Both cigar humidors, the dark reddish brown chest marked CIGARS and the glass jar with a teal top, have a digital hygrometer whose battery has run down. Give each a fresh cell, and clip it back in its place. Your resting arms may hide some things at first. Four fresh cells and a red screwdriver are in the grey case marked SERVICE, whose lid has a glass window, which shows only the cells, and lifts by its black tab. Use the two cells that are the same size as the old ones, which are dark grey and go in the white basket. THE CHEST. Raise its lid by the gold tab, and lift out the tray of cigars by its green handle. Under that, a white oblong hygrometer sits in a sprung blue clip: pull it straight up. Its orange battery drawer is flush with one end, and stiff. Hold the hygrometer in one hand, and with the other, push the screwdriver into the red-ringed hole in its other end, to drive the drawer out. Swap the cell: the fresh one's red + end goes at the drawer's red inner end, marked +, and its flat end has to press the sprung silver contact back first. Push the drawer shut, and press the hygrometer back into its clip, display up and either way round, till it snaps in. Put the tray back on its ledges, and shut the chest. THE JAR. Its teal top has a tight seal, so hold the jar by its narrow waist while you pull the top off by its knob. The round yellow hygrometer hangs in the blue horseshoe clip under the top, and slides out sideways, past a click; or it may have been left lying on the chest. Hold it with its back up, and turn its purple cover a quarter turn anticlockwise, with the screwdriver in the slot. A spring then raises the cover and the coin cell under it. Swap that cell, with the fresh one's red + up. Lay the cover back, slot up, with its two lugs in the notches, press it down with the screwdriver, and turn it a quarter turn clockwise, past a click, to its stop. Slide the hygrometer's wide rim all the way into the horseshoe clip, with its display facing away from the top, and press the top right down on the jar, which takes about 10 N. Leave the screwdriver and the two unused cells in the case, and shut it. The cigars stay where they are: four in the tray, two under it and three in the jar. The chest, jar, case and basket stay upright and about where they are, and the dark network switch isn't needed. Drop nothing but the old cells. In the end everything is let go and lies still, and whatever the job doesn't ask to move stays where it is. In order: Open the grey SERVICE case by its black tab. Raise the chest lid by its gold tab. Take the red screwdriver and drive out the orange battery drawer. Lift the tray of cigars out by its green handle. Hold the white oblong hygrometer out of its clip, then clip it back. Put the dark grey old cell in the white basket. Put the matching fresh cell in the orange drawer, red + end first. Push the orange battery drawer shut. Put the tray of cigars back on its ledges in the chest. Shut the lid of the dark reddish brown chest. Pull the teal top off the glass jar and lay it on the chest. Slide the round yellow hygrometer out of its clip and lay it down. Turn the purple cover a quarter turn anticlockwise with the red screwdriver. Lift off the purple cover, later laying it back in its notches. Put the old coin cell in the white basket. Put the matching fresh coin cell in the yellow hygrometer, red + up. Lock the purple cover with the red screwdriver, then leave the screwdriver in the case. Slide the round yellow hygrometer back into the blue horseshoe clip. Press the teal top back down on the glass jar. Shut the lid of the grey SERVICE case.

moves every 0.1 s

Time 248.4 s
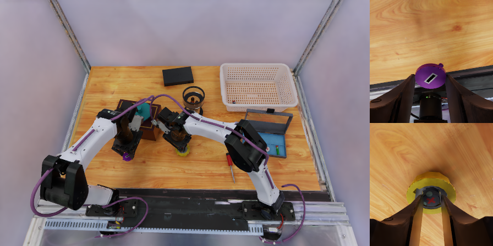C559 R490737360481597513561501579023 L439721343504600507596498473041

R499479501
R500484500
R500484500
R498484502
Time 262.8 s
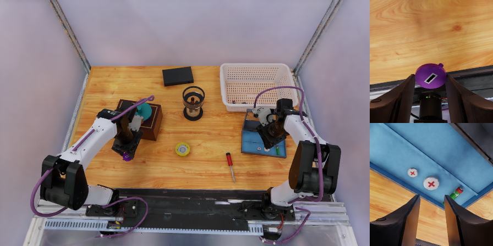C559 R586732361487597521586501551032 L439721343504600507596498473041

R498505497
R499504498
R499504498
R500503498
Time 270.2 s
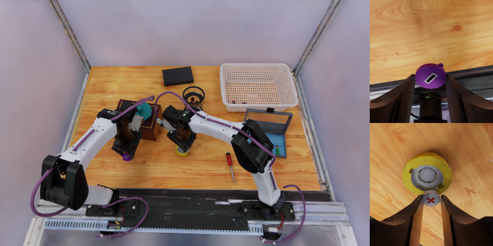C559 R495734358482598510562504578023 L439721343504600507596498473041

R484495507504499502490
R484496506504498502490
R485496505504498501490
R487494505504499501490
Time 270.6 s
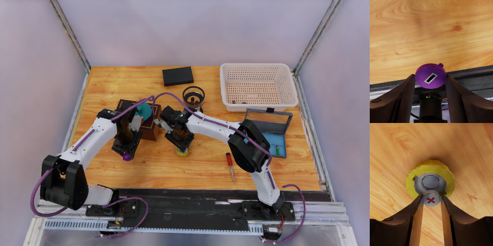C559 R493736358481598510562504579023 L439721343504600507596498473041

R489492506504499502490
R492491505504500501490
R493491506504500501490
R493491506504500501490
R493491506504500501490
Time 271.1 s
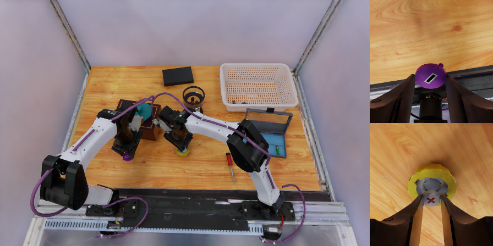C559 R492736358481598510561504579023 L439721343504600507596498473041

R494492504504500501490
R497496502
hold
hold
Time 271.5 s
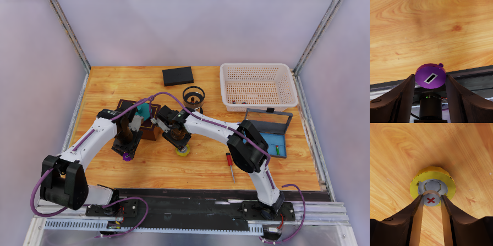C559 R490734359481597513561501579023 L439721343504600507596498473041

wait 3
R500500501
R499502502
R499504502
R499505503
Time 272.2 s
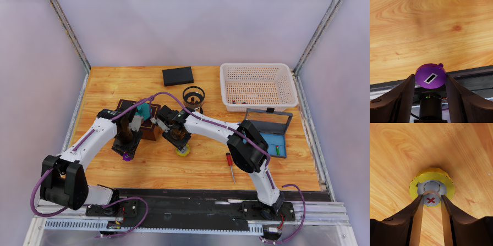C559 R490734360480597514561501579023 L439721343504600507596498473041

R499505502
R500505501
R501508501
R501509501
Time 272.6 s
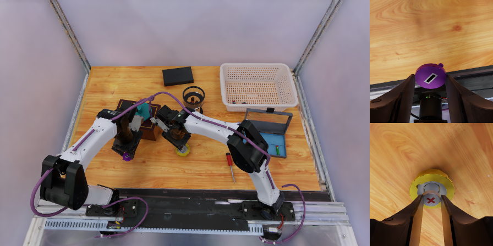C559 R489734360479597515561501579023 L439721343504600507596498473041

R501512500
R503514499
R504515499
R505517498498500498490
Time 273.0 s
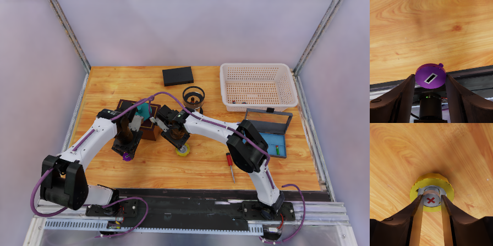C559 R488735361478596516561501579023 L439721343504600507596498473041

R506516497497500498490
R506515497497500497490
R507513496497500497490
R507512496497500497490
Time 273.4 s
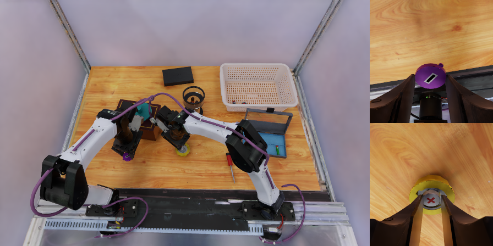C559 R488736361478596515561501579023 L439721343504600507596498473041

R506511497498500498490
R506511497498500498490
R506510497498500498490
R504507498
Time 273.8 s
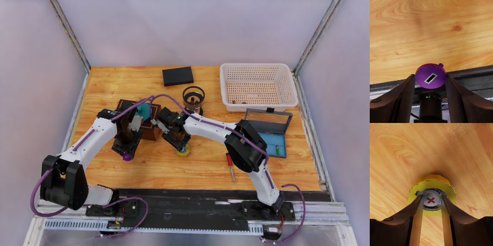C559 R489738360480597514561501579023 L439721343504600507596498473041

R502503499
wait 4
R500499500
R500500500
hold
R501500501
hold
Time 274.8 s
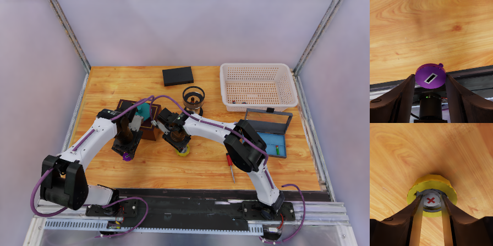C559 R490739360481597514561501579023 L439721343504600507596498473041

hold
R500499501500500500514
hold
hold
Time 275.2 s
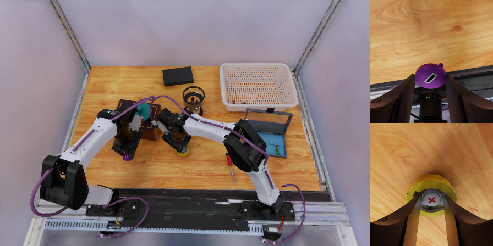C559 R490739360481597514561501579031 L439721343504600507596498473041

R500500501500500500495
R500500501500500500495
hold
hold
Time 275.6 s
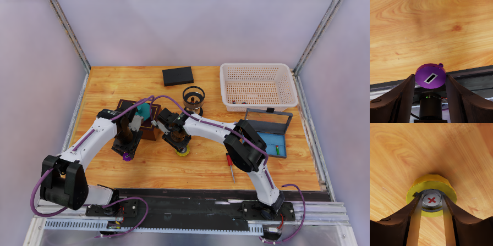C559 R490739360481597514561501579027 L439721343504600507596498473041

hold
hold
R500500500
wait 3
R500497500
R500495500
R500491500
R500486500
R500479500
R499473500
R499476500
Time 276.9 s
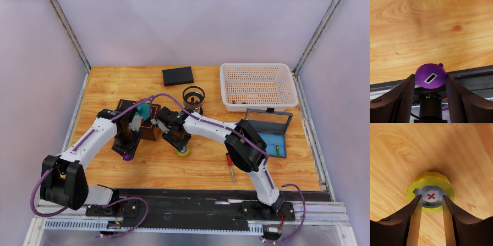C559 R490737360481597513561501579027 L439721343504600507596498473041

R500481499
R502485499
R501486499
R499486500
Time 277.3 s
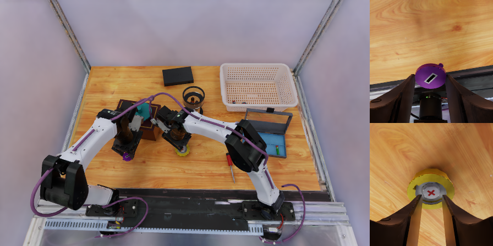C559 R490736360482598513561501579027 L439721343504600507596498473041

R499486501
R498486501
R499488501
R499490500
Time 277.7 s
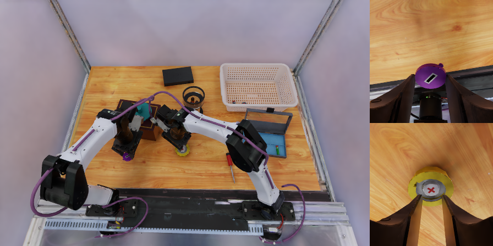C559 R490734360482597513561501579027 L439721343504600507596498473041

R499493500
R499496500
hold
hold
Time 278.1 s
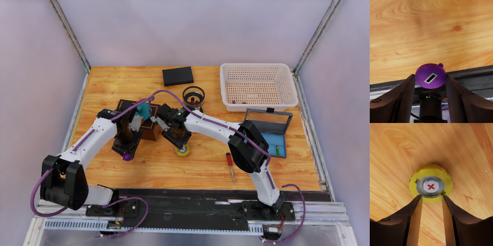C559 R490732360481597514561501579027 L439721343504600507596498473041

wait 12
R515500496498506499500
R529499492497511498500
R534499490496513498500
R540495490496516498513 L515501504501502499490
R539492491496518499513 L529502508501504499490
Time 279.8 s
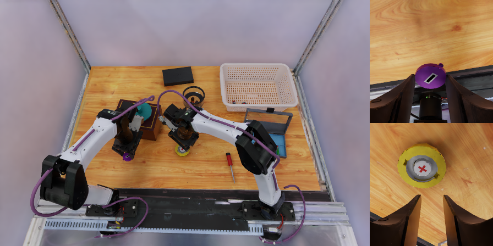C559 R497731358483598512567502574029 L439721343504600507596498473041

R541495488495518498510 L539502512502505499490
R544495485495518497500 L545500518504504498490
R546496484494519496500 L546496522506502497490
R546496482494518496500 L545495522507501497490
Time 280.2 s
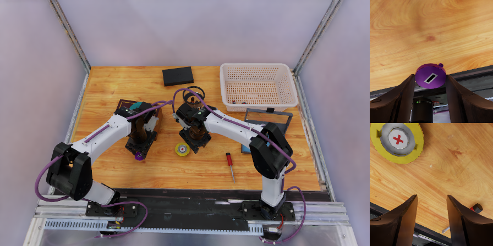C559 R509728355486598512577503563039 L451723345505600505593497464041

R546497482493519495500 L546495522506501497490
R547498481493519495500 L546496521506501497490
R545500482492518495500 L544496521506501498490
R545502481492518495500 L545497521506502498490
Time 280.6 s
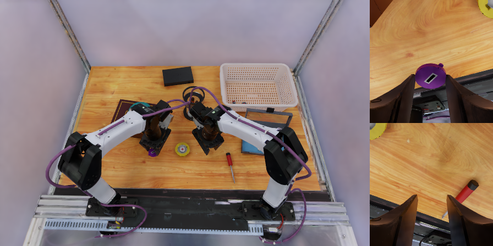C559 R522725352490599510588504548039 L466723349507599508591497458041

R544503482492518495500 L546497521506502498490
R541505482492518495500 L544498521506502498490
R538508483492518495500 L544502521507503497490
R535511485492518495500 L542504520507503497490
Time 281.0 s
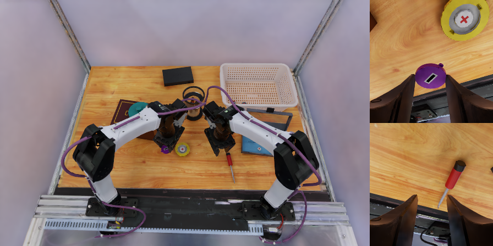C559 R533725349493599508594504534039 L479724353509599510588497453041

R531513485491517495500 L540506519506503497490
R523511487492513496500 L531503517506502498490
R518511489493511496500 L526505515506502497490
R515512489494510497500 L521506514506501497490
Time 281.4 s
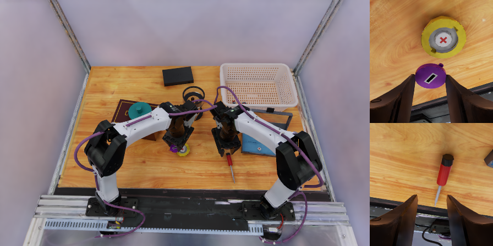C559 R538727349496600505597503523039 L487727355510599512586497449041

R515513489494510497500 L520507513506502497490
R514513490494509497500 L519507513505502498490
R512511491495508497500 L518505513505502498490
R510510492495507497500 L516502513505501497490
